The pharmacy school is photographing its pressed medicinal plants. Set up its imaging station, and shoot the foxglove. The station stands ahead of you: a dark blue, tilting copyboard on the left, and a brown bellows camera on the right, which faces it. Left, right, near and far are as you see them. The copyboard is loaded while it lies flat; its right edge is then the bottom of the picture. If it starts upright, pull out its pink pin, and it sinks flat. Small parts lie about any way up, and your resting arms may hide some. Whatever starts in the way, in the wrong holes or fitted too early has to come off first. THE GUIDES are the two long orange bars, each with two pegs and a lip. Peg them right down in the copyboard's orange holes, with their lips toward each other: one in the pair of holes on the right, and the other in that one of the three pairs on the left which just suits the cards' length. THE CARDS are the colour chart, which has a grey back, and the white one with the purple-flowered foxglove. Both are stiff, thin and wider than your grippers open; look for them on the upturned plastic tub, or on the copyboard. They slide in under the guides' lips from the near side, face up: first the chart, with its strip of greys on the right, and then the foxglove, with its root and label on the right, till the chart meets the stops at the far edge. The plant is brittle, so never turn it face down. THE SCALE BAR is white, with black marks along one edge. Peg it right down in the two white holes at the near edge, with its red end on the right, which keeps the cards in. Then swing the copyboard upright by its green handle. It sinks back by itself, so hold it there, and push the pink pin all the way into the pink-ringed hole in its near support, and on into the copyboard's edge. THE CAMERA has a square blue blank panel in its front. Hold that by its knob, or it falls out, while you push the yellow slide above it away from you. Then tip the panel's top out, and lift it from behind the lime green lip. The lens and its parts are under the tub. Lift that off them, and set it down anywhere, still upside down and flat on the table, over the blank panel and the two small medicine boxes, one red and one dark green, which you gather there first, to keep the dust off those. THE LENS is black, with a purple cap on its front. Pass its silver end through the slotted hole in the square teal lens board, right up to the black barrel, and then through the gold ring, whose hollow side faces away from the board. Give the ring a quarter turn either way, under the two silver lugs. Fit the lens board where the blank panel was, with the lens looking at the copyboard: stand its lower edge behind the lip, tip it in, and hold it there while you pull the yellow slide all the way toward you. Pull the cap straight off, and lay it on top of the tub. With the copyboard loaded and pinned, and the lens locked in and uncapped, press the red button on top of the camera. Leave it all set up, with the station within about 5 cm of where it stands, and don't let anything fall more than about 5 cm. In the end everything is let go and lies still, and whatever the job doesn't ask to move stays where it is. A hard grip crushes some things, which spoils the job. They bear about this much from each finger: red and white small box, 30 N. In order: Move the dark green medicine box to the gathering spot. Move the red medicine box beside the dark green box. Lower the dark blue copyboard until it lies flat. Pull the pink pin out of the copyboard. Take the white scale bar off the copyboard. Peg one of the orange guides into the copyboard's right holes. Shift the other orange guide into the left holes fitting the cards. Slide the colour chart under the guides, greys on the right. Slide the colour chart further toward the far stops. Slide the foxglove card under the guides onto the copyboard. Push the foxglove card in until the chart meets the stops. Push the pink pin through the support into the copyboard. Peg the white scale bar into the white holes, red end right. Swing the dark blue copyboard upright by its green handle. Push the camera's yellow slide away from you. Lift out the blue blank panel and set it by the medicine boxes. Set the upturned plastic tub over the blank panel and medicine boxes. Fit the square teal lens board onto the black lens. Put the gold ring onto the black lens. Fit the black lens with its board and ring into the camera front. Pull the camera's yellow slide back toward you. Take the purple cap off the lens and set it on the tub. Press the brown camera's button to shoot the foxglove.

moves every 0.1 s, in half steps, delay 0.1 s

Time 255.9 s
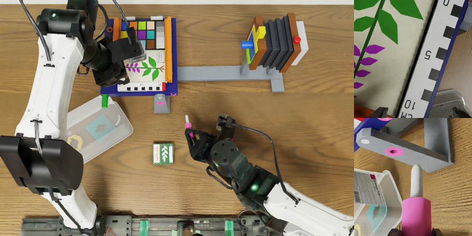C571 R510688305448548571566575498016 L468669338538592511535497406034

R439512512515522494490 L478474484504464482500
R441524518515520494490 L477476483502464483500
R440528523517518498490 L480476484502464483500
R436536525516516496490 L479478482501464481500
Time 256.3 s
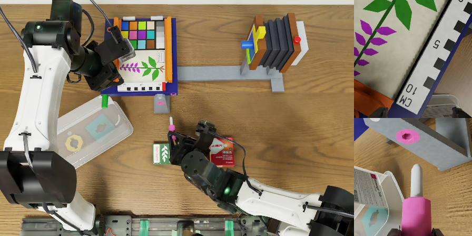C571 R498693306454544577569572501016 L464668337542589518550494413034

R457526543512512496490 L475480479502458478500
R478508564508512498490 L472480477503454476500
R487492552507508501490 L469482471501450472500
R491492534505504502490 L471484470500450470500
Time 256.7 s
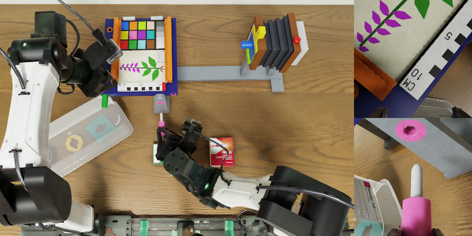C571 R492698311458541581571570501016 L459668335545585528565490425034

R489496513 L474486468499450469500
R490498510 L476490468498452467500
R491498509 L477492465498452467500
R491498509 L477494465499452464500
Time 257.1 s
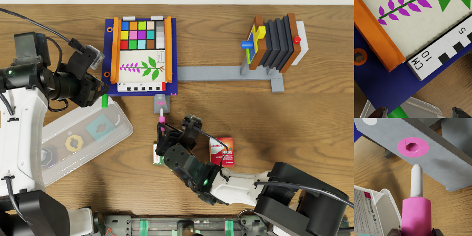C571 R492698313459540582571570501016 L454669331548578540580480443034

R492498506 L480496463499454464500
R494496506 L482498462498454462500
R496498502 L484502461498456462500
L483504459500456462500
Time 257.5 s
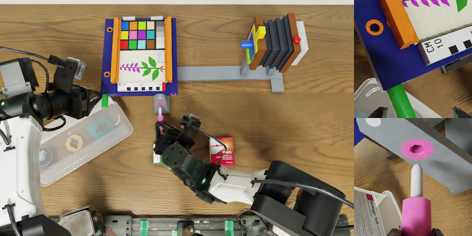C571 R491698314458540582571571502016 L449671327549570552587467463034

L486508457499458460500
L488510456499458460500
L491514457500460457500
L491518457500460457500
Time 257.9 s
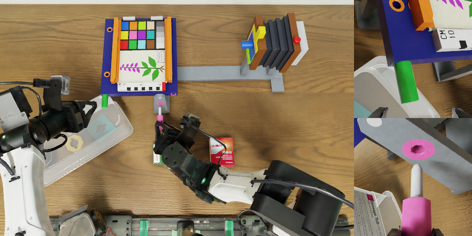C571 R491698314458540582571571502016 L446675320547560564586452481034

L495522457501462454500
L500524462500466457500
L502516470499474464500
L510512488498484474500
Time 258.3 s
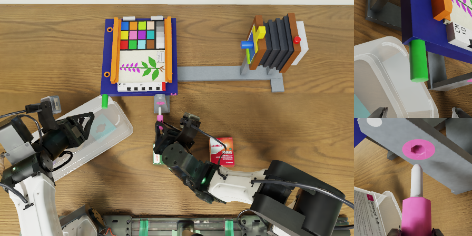C571 R491698314458539582571571502016 L444679314545550574577437496034

L512506505500490484500
L515508510499494489500
L516512509496496493500
L514514509494496494500
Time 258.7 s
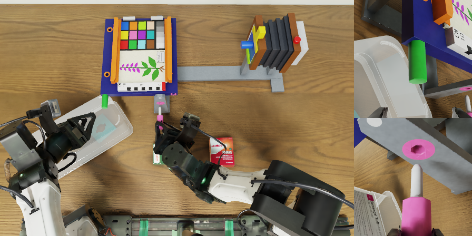C571 R491698314458539582571571502016 L445680315545545577573431498034

L509518509494494497500
L506518508495494498500
L504518507495492498500
L500516504496492500500
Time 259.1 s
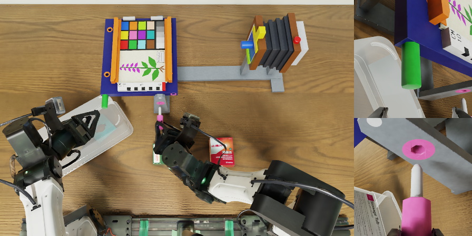C571 R491698314458539582571571502016 L447681317547545576571430498034

L498512501496494500500
L497510499496494500500
L497508499
L497506499
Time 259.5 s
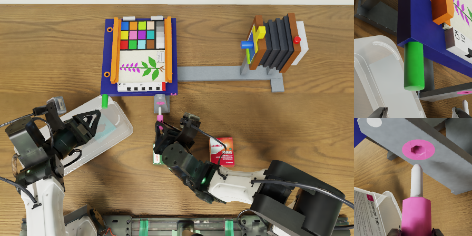C571 R491698314459539582571571502016 L447682318546545576570429499034

L497506499
L500506500
hold
hold
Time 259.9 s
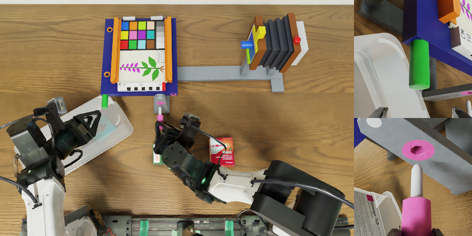C571 R491698314459539582571571502016 L447683318545547576570429502034

L498496501
hold
hold
hold
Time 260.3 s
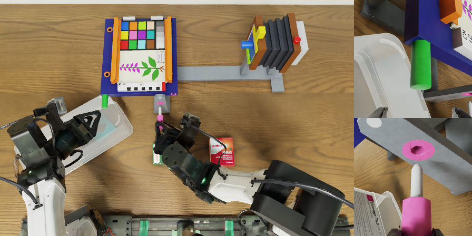C571 R491698314459539582571571502016 L447683318544547577571429502034

R503498505497500499490
R503498510496498500490
R503496514
R502494517
R499496514
R499498514
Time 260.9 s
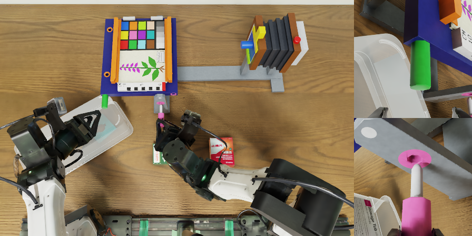C571 R492697316459540582570571500016 L447683318544547577571429502034

R499500514
R500502516
R498504510
R499502507
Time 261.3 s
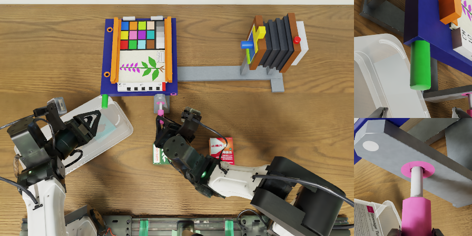C571 R492697318459540582569572500016 L447683318544547577571429502034

R500502504
R500502504
R500502504
R500502504
hold
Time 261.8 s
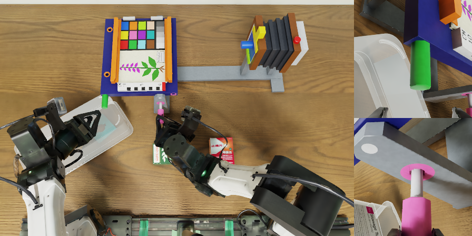C571 R492697319458540582570572500016 L447683318544547577571429502034

hold
hold
hold
hold
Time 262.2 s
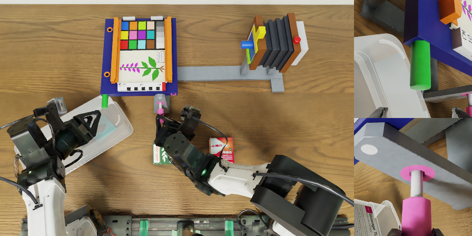C571 R491697319458541581570571501016 L447683318544547577571429502034

hold
L510506515
L517512527
L520526528
L513538520488494495500
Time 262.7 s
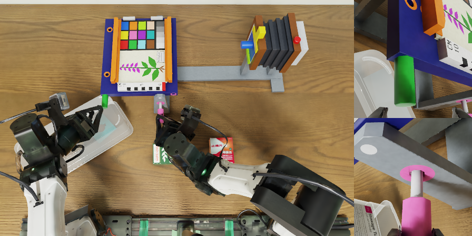C571 R491697319458541581570571501016 L449681321546543578573431495034

L508538516486492496500
L505536513486492496500
L504534512487492498500
L501530506489492497500
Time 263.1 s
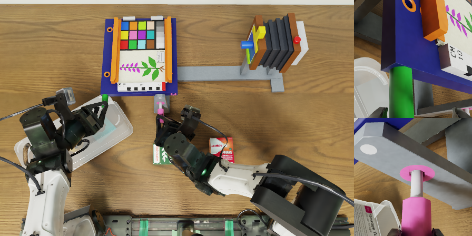C571 R491697319458541581570571501016 L452683325546543577572431496034

L501530506489492497500
L503530505489492497500
L504532507489494497500
L505530504489496497500
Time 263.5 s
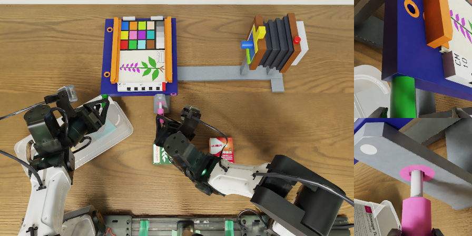C571 R491697319458541581570571501016 L452684327545543578572431497034

L506530499489496497500
L501524497489496497500
L498522496490494498500
L498520496492496498500
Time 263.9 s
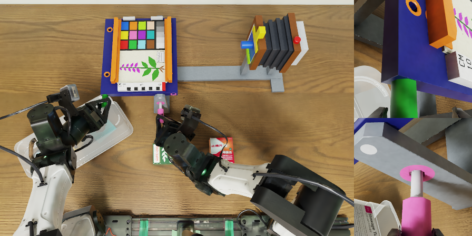C571 R491697319458541581570571501016 L453685328545544578572431497034

L498520496492496498500
L500520496492496498500
L498512496495496498500
L499506498
